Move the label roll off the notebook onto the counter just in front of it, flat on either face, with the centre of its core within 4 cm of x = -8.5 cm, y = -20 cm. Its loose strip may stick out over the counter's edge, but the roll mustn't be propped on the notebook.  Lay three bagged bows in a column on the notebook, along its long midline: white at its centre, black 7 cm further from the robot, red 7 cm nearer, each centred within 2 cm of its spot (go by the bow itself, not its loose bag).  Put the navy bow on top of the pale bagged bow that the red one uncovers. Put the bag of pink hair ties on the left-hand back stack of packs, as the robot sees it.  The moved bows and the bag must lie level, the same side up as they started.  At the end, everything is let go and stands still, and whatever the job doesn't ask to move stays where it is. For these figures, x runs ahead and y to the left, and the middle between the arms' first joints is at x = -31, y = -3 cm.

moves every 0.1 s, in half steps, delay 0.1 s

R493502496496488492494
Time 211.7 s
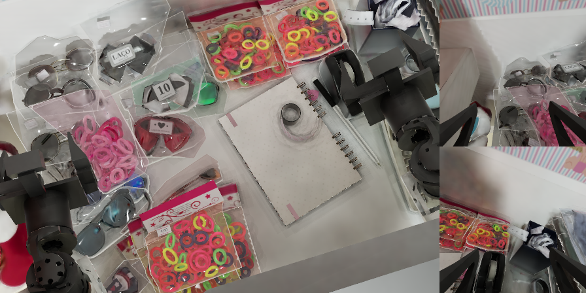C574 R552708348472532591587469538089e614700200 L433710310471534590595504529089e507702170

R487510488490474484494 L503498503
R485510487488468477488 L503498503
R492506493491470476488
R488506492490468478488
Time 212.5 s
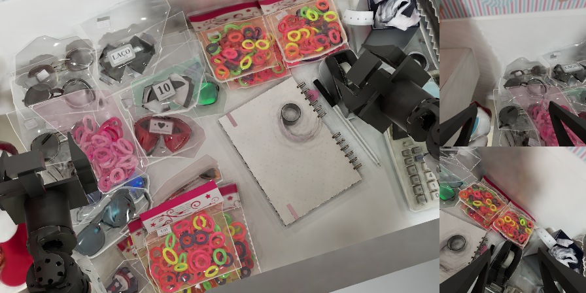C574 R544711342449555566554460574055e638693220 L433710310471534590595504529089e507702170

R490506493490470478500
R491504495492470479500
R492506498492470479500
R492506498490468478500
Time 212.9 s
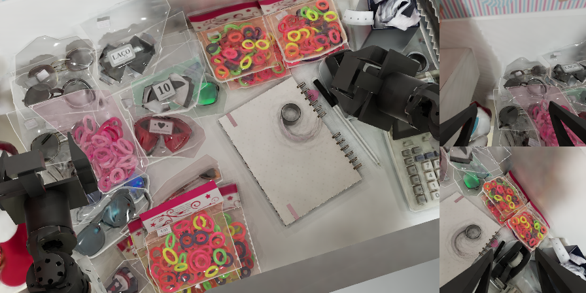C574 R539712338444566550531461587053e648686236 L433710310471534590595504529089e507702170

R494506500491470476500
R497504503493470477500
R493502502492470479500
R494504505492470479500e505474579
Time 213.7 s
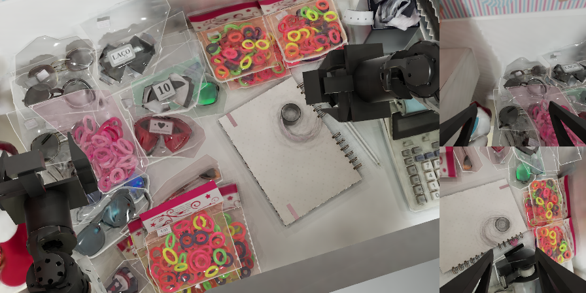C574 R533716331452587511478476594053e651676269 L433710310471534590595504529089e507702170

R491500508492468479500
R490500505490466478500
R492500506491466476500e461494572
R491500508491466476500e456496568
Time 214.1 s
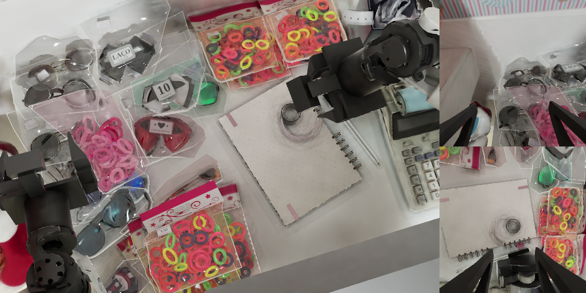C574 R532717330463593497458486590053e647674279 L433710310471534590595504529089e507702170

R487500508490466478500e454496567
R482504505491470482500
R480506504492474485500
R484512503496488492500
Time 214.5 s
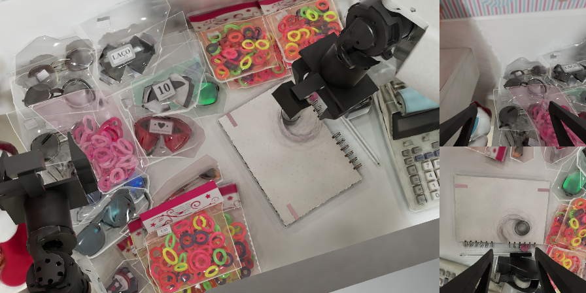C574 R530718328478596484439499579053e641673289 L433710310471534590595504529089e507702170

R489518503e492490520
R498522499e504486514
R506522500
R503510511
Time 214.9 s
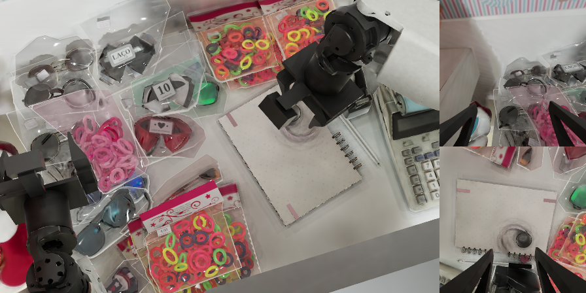C574 R527721327478596482437500577053e638673292 L433710310471534590595504529089e507702170

R498514506
R500518500
R500516500e500492508
R502512501e501490509
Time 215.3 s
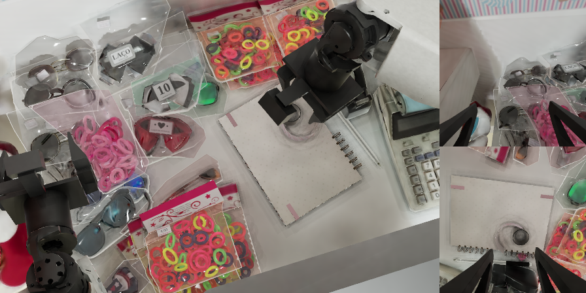C574 R526723327478596483437499578053e638672293 L433710310471534590595504529089e507702170

R505504504
R506498514
R506502508
R505504506
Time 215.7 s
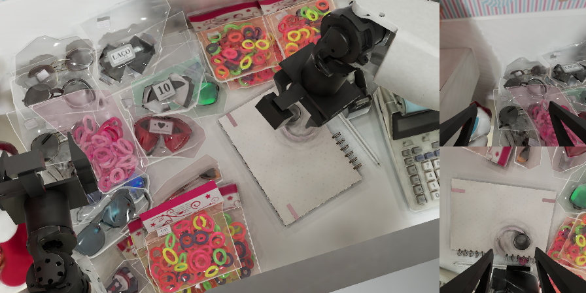C574 R526723327478596482437500578053e638672294 L433710310471534590595504529089e507702170

R505504504
R504504501
hold
hold
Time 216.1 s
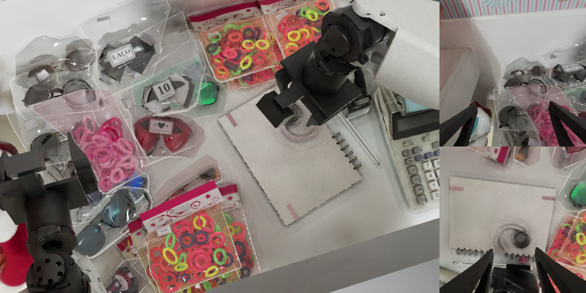C574 R526724327478596483437500578053e638672294 L433710310471534590595504529089e507702170

hold
R509514519
R518530537
R514534529
R503530509
R494528494
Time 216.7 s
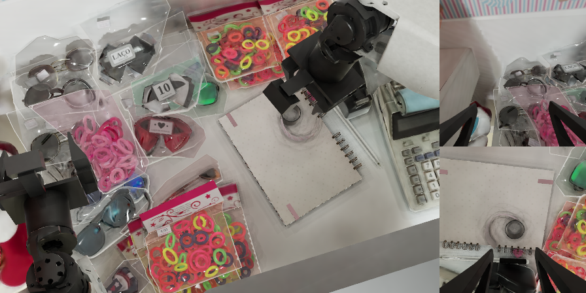C574 R530729334479596484438499579053e638672293 L433710310471534590595504529089e507702170

R491532489
R491534489
R491534489
R492532493
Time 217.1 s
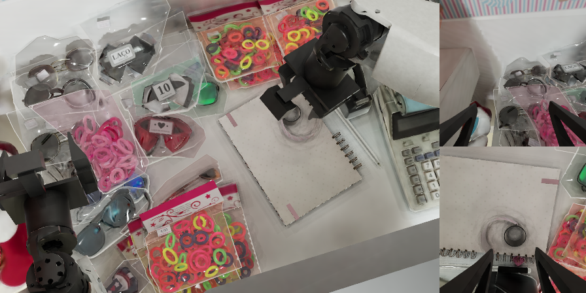C574 R528734333479596484438499579053e636674293 L433710310471534590595504529089e507702170

R492526493
R492522491
R494514492
R496512492
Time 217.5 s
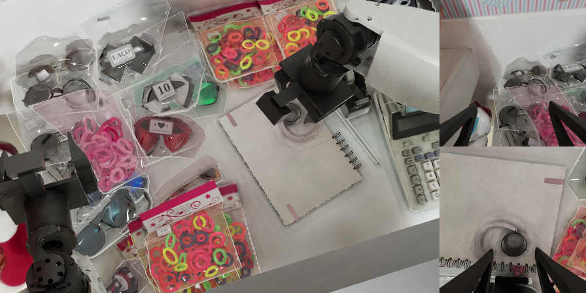C574 R527738333479596484438499579053e635675292 L433710310471534590595504529089e507702170

R495514494
R495518494
R494520492
R494514492
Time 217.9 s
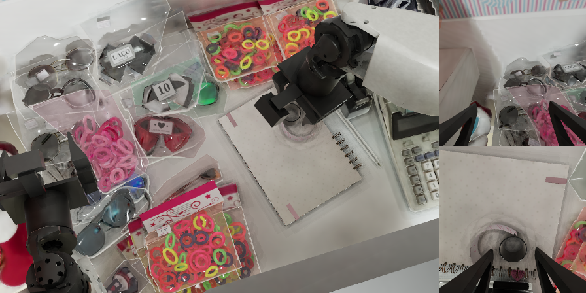C574 R527740333479596484438499579053e634676292 L433710310471534590595504529089e507702170

R496508492
R497502495
R499502496
R499502497
R499502497
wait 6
R500500500500500500494
R501500498500500500494
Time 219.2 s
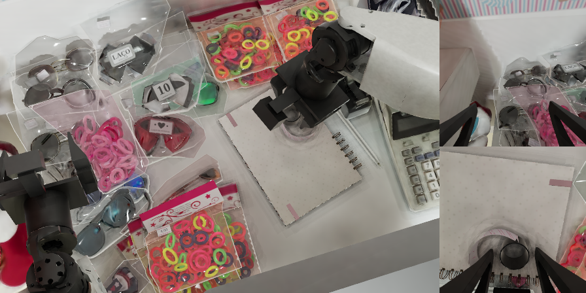C574 R526741332479596483438500578050e634677291 L433710310471534590595504529089e507702170

R500500500500500500488
R500500500501500498488
R500500500500500500488
R498498499500500500488
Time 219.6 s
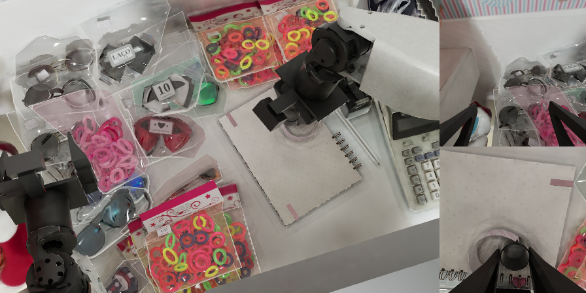C574 R526742332479596484438500578033e634677291 L433710310471534590595504529089e507702170

R500498500500502500488
R499498502500500500488
R502500501500500500494
R500498500500500500494
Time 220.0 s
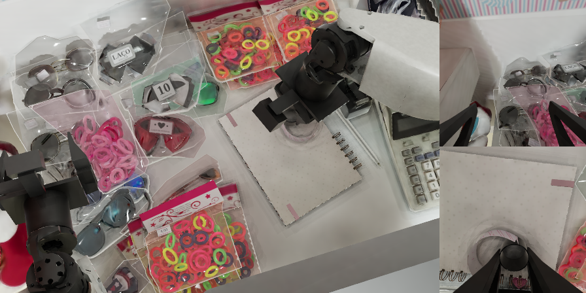C574 R526742332479596484438500578031e634677291 L433710310471534590595504529089e507702170

R499482502500500500494
R498466506500500500504
R509450484
R520442464
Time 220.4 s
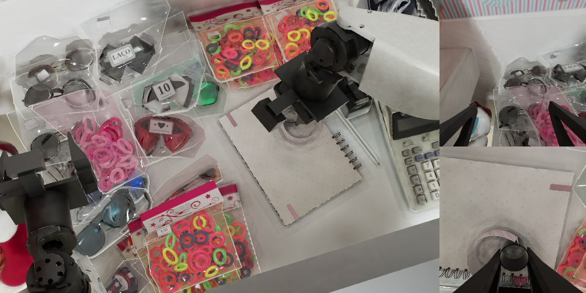C574 R525737330478596483438500578031e636676291 L433710310471534590595504529089e507702170

R536464444
R543490436
R540508431
R541508429
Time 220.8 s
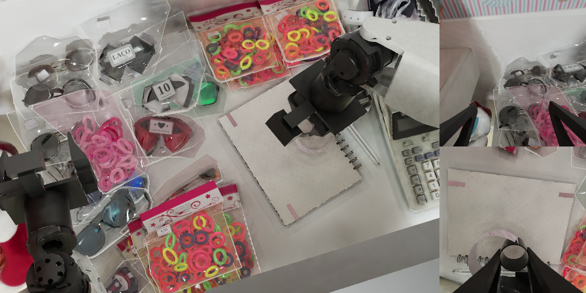C574 R532732320479596484438499578031e644671287 L433710310471534590595504529089e507702170

R538502432500502500500
R537502436
R541504435
R539502435
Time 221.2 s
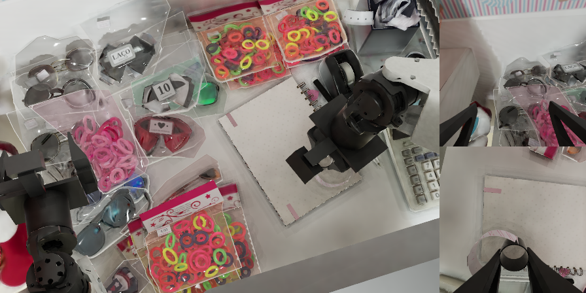C574 R538732308478596485438498579031e652667281 L433710310471534590595504529089e507702170

R539500437
R539504435
R540508433498502499500
R537508434e535476463
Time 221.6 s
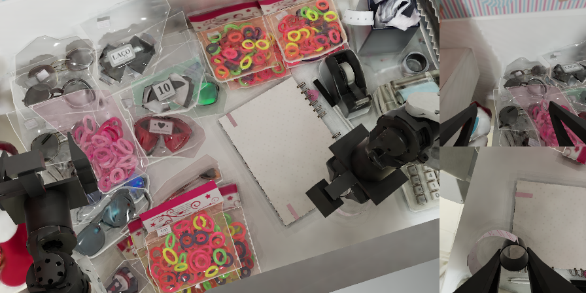C574 R546732295478596484439499579031e660661274 L433710310471534590595504529089e507702170

R532520443e526484464
R525528453
R521530458
R517528472
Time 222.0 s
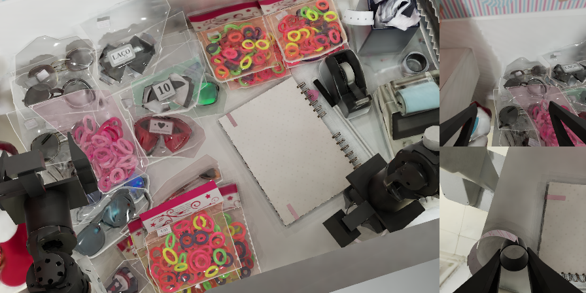C574 R550736287478596484440499580031e664659270 L433710310471534590595504529089e507702170

R511526485
R504524493
R504522495
R503518497
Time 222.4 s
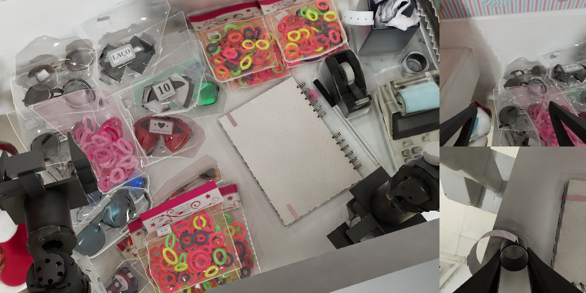C574 R552741286478596484440500580031e665659268 L433710310471534590595504529089e507702170

R501516498
R500516500
R498518499
R499514497
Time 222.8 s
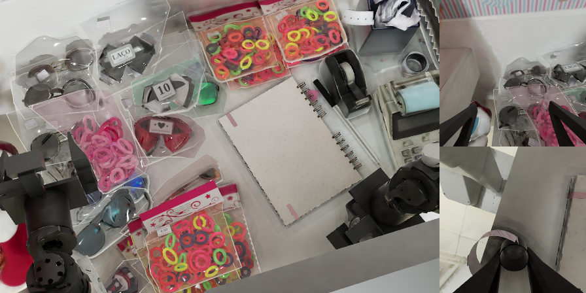C574 R552743286478596484440500580031e664660267 L433710310471534590595504529089e507702170

R499508497
hold
hold
hold
R501502498500500500515
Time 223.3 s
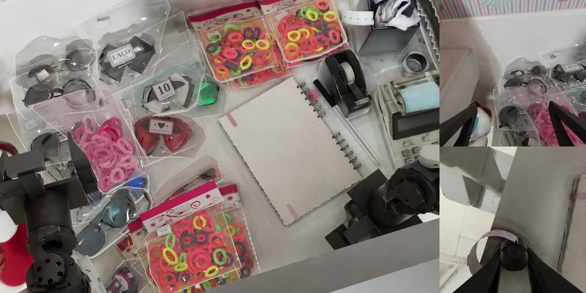C574 R551744286478596484440500580031e664661267 L433710310471534590595504529089e507702170

R501502498500500500515
R500500500500500500512
R500500500
hold
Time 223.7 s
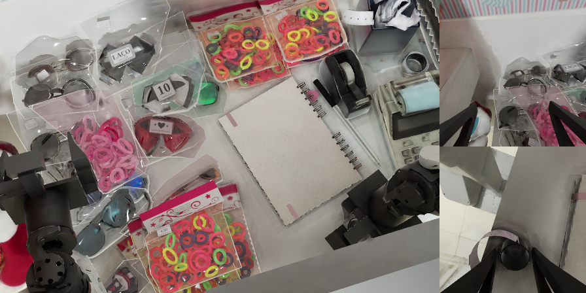C574 R552744286478596484439500580045e664660267 L433710310471534590595504529089e507702170

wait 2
R499486502
R499470504
R498458506
R498454506
R489434515
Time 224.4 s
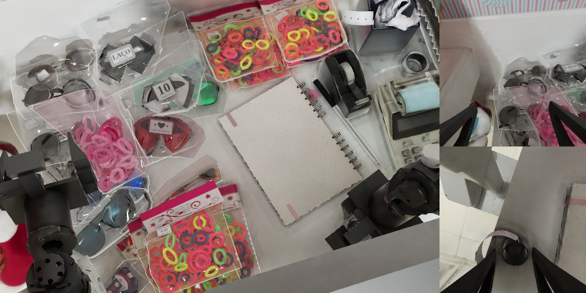C574 R551739285478596483439500579045e664659269 L433710310471534590595504529089e507702170

R477414520
R455426536501502503500
R443454547501506503500
R438472550501508503500
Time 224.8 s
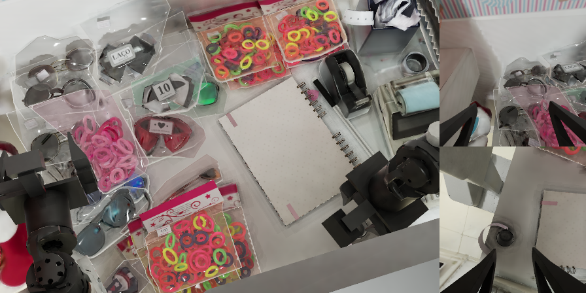C574 R545726291479596483441501581045e661660273 L433710310471534590595504529089e507702170

R433476546501506504500
R436478549501506503500e440556525
R436482551499506502500e435556526
R453488531
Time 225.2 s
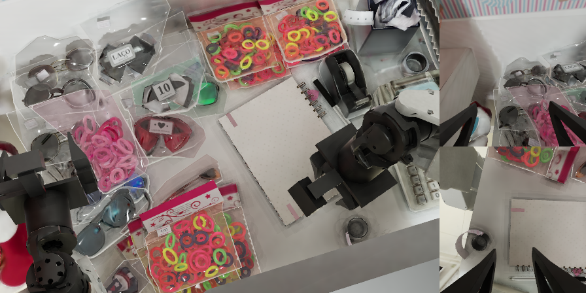C574 R534723300477596485444500583045e652669278 L433710310471534590595504529089e507702170

R455488530499504504500
R454486540499506502500
R440486551500508500500
R451484535
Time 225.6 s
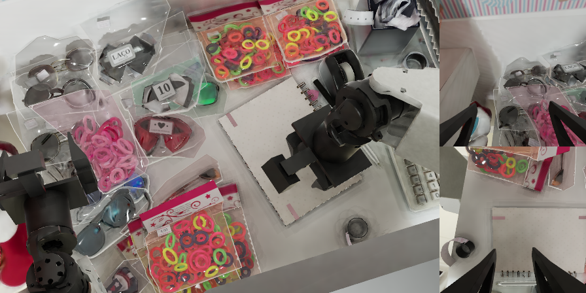C574 R525722306475596484447500585045e643675283 L433710310471534590595504529089e507702170

R454482532501504503500
R453484538499506502500
R443488547497508501500
R453484536
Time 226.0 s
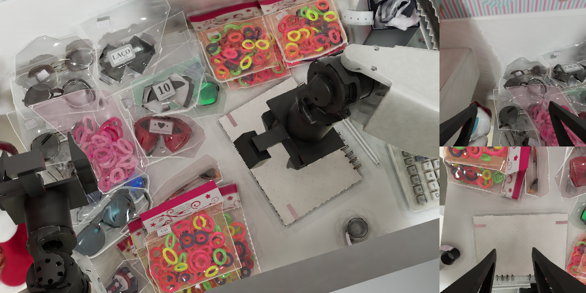C574 R516720313474595485451501587045e634679288 L433710310471534590595504529089e507702170

R456482533501502503500
R453484538499504502500
R443486549499508502500
R454484532
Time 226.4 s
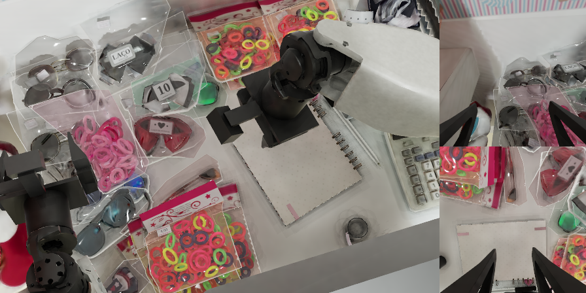C574 R507718320473595485453500589045e625681293 L433710310471534590595504529089e507702170

R457482531501504503500
R451484537499504502500
R443486549498506499500
R454482534
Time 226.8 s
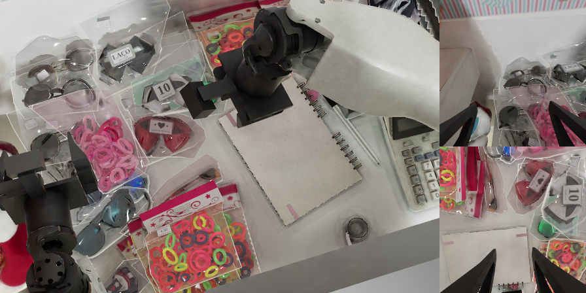C574 R497716328471595486457500590045e614683298 L433710310471534590595504529089e507702170

R454480532501504503500
R451484537499506502500
R443488547497508501500
R457486531
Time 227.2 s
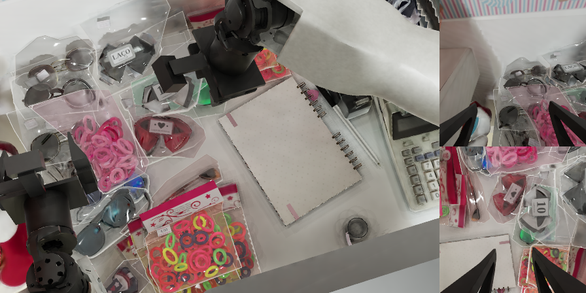C574 R490715334470595487460501592045e606683303 L433710310471534590595504529089e507702170

R455480530499504502500e460486527
R449482536499506502500e453484531
R442482553501508503500
R457478537
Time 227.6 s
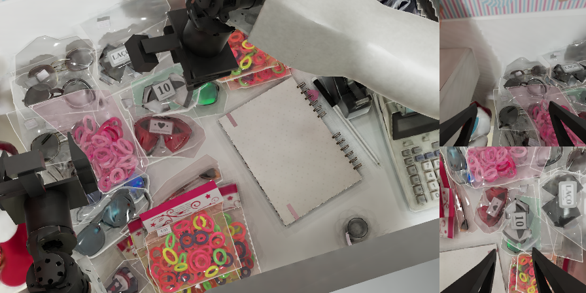C574 R481713341469594487463501593045e597681307 L433710310471534590595504529089e507702170

R458484527499502502500
R458490527497504501500
R458496533498506499500
R463490526499504502500
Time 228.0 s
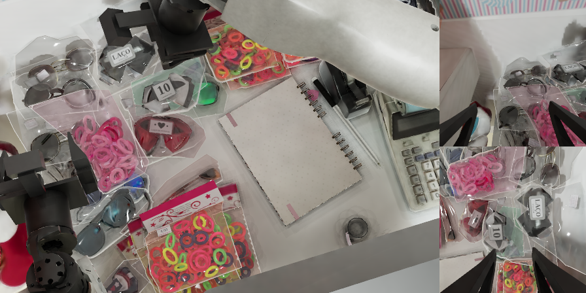C574 R472712347468594487466501594045e588680310 L433710310471534590595504529089e507702170

R469488520
R481500509
R487510507
R491514503
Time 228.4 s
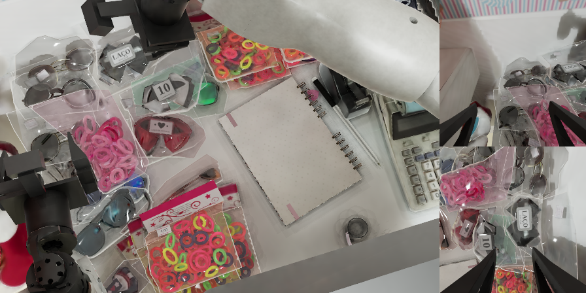C574 R468711349467594488466500594045e583680310 L433710310471534590595504529089e507702170

R491512501
R491510501
R490512499
R492514500
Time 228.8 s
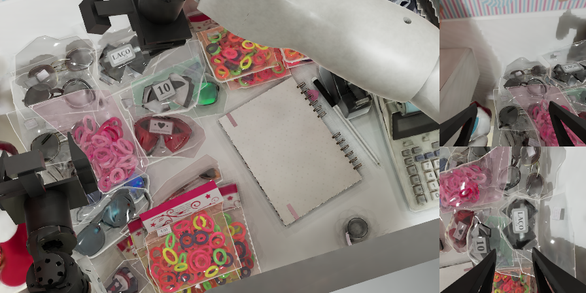C574 R467713350467594489467500594045e582680310 L433710310471534590595504529089e507702170

R496510499
R498504499
hold
hold
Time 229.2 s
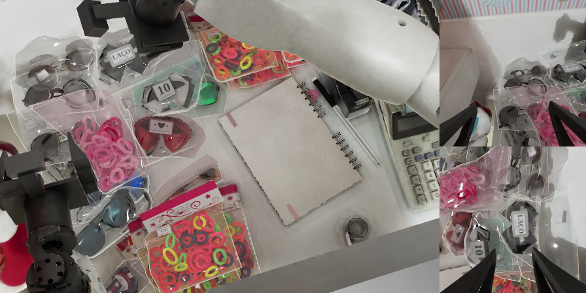C574 R466715350467594488467500594045e581681309 L433710310471534590595504529089e507702170

hold
R492506500500500500532
R485514500500498500532
R480518498500498500520
R480520496
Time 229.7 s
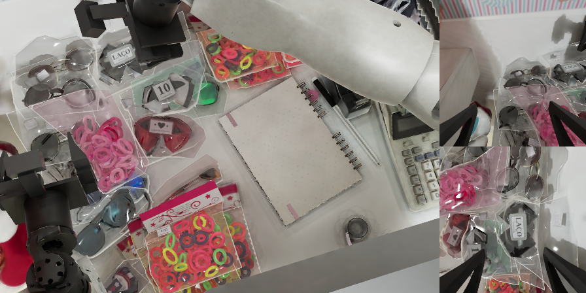C574 R464717350467594488466500594076e579681309 L433710310471534590595504529089e507702170

R482522498
R484528497
R492520498
R494520494
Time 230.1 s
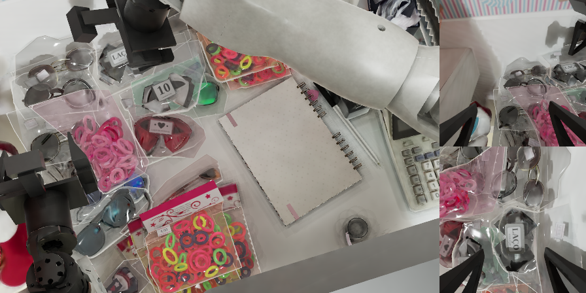C574 R461721350467594488466500594076e575683308 L433710310471534590595504529089e507702170

R495518496e486514483
R494520498e484516483
R494514492
R494512492
